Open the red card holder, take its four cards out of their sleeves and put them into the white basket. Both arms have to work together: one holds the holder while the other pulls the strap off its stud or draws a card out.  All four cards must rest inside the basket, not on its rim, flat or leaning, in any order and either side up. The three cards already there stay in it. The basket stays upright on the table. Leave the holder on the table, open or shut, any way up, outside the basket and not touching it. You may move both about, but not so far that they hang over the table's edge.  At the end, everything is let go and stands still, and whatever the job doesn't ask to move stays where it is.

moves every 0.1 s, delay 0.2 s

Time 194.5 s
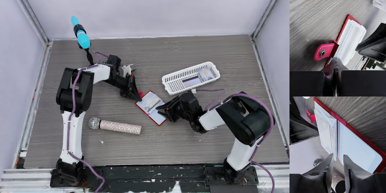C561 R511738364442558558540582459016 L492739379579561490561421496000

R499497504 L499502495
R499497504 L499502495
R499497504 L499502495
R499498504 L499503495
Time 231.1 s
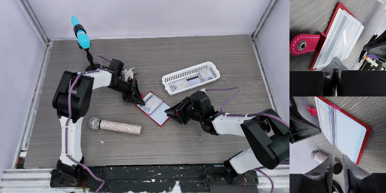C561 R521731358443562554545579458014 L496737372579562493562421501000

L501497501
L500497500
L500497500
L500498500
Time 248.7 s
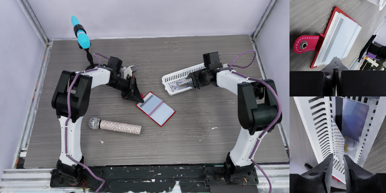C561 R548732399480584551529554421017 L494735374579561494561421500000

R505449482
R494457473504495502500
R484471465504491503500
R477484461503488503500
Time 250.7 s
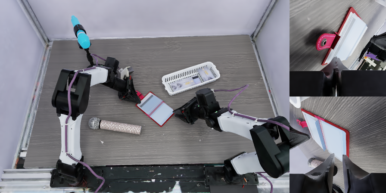C561 R530733357454573551548569445013 L490738375578562493563422504000

R487500493504492504500 L501494507504501499500
R487500493504492504500 L501497503
R487500492504493503500
R487500492503493503500
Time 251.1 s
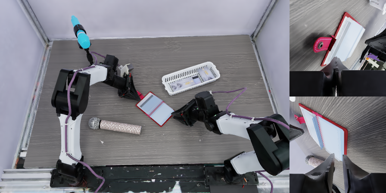C561 R528735356451570551549571449013 L490736378578562495562421500000

R489498494503494503500
R491496497502495502500
R492495497502496502500
R492495497502496502500
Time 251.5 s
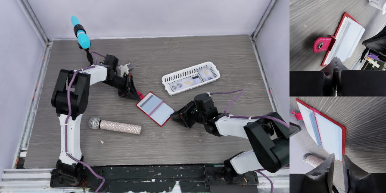C561 R527736355448569551549572451013 L490736378578562495562421499000

R492495497502496502500
R492495496501496502500
R493496496501496502500
R496497497500497501500
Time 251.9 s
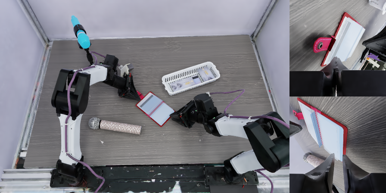C561 R527736355448568551549573453013 L490736378578562495562421499000

R498498499
R499498500
hold
hold
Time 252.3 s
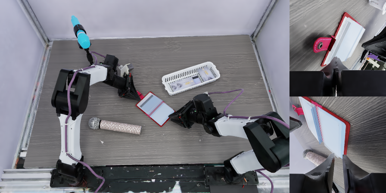C561 R525736354445568549550574454013 L490736378578562495562421499000

hold
hold
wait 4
R500498502
R499498502
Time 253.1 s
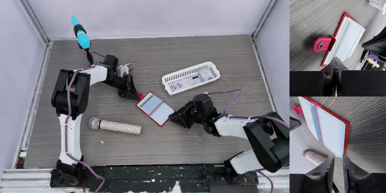C561 R525736353445568549550573454013 L490736378578562495562421499000

R499498502
R499498502
R500498502
hold
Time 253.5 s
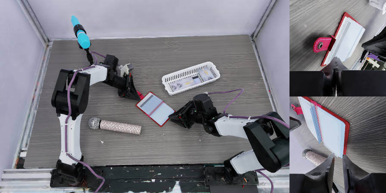C561 R525736353445568549550573454013 L490736378578562495562421499000

R500502501 L500503499
R499507501 L499507499
R499511501 L499509500
R499514501 L500511500
R500513500 L500511499
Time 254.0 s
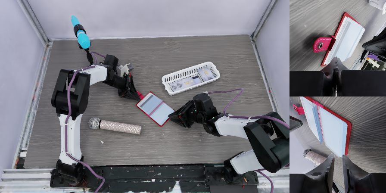C561 R525735354445568549550574454013 L490736378578562495562421499000

R499513500 L500511499
R499513500 L499510499
R499513499 L499509500
R499512500 L500509499
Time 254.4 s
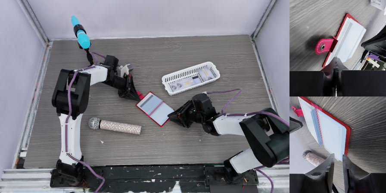C561 R524737355445567549550574455013 L490737378578562495562421499000

R498509501 L499510499
R498508501 L499509499
R499507501 L499509499
R499505501 L499508499
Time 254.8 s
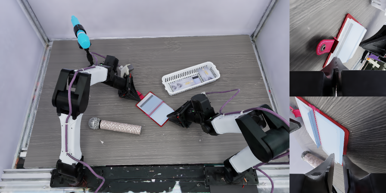C561 R524739355445568549550574455013 L490737378579562495562421499000

R500504502 L499508499
R500504501 L499508499
R500504501 L499508499
R500504501 L499507499
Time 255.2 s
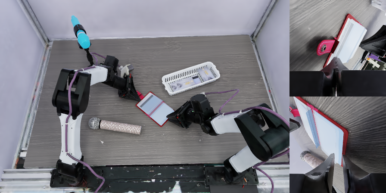C561 R523739355444568549550574455013 L490738378579562495562421499000

R500503500 L500504500
hold
hold
R502501500
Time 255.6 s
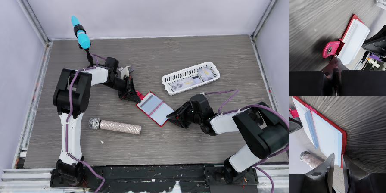C561 R523740355444567548550574455013 L490740377578562494562421500000

R502502499
R502502499
R502502499
R502502499
R502501499
R502502499
R502502499 L501499499
R502501499 L501500498
R502501499 L503500497
R502501499 L503500496
R501501499 L505499496
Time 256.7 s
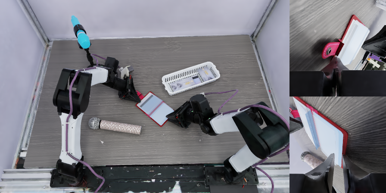C561 R523740355444567549550574455013 L490740378579562495562421500000

L505498496
L504498496
L505498495
L504498496
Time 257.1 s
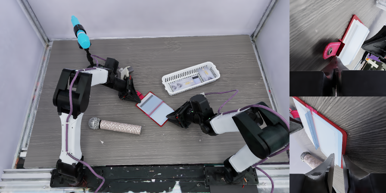C561 R523740355445567549550574455013 L491740377579561495561421501000

L504498496
L503498496
L503498496
L503498496502501502500
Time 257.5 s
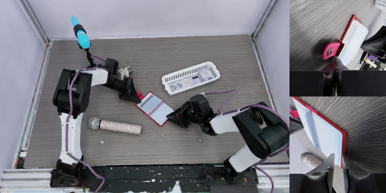C561 R523740355445567549550574455013 L491740377580560495560420502000

L503498496502501502500
L503498496
L503499496
L503499497
